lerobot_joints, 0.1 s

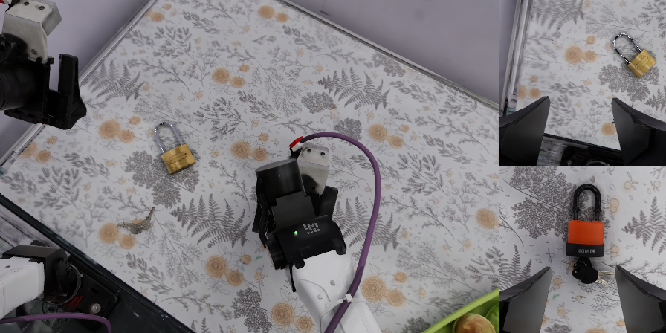R joints 49 114 83 -33 14 27, 311 18 56, 47 15 -87, 34 -94 1, 68. L joints 26 62 66 -55 7 9, 241 408 217, 61 16 -78, 26 -97 0, 69. Camera 139 -6 762, 29 19 -94, 54 -84 0
{"right_j1.pos": 49.3, "right_j2.pos": 114.0, "right_j3.pos": 83.2, "right_j4.pos": -33.2, "right_j5.pos": 14.3, "right_j6.pos": 26.8, "right_grip.pos": 73, "left_j1.pos": 26.0, "left_j2.pos": 62.5, "left_j3.pos": 66.1, "left_j4.pos": -55.2, "left_j5.pos": 7.3, "left_j6.pos": 9.3, "left_grip.pos": 74}

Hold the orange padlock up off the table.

{"right_j1.pos": 49.2, "right_j2.pos": 112.7, "right_j3.pos": 80.7, "right_j4.pos": -27.3, "right_j5.pos": 17.6, "right_j6.pos": 27.9, "right_grip.pos": 73, "left_j1.pos": 26.0, "left_j2.pos": 62.5, "left_j3.pos": 66.1, "left_j4.pos": -55.2, "left_j5.pos": 7.3, "left_j6.pos": 9.3, "left_grip.pos": 74}
